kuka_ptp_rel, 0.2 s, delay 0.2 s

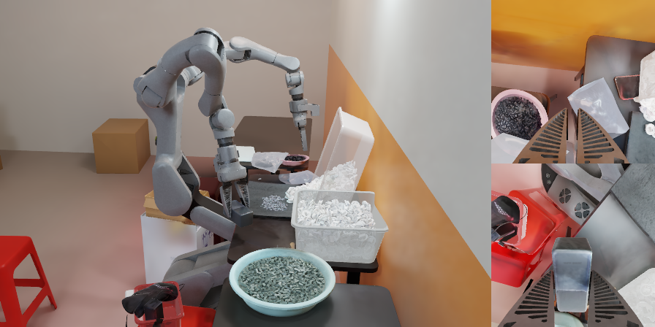R joints 57 -33 -158 -160 41 -57 23, 308 -281 91, 21 -27 -94, 80 60 0, 64. L joints -41 52 146 -75 -144 58 20, 557 384 125, 17 -6 -98, 9 -99 8, 17. Camera 492 -1764 819, -10 93 -34, 99 10 0

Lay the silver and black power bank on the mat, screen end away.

R: PTP_REL {A1 0.05, A2 0.05, A3 -0.03, A4 0.10, A5 -0.02, A6 0.16, A7 0.10}
R: GRIP(55.2)
L: GRIP(17.7)
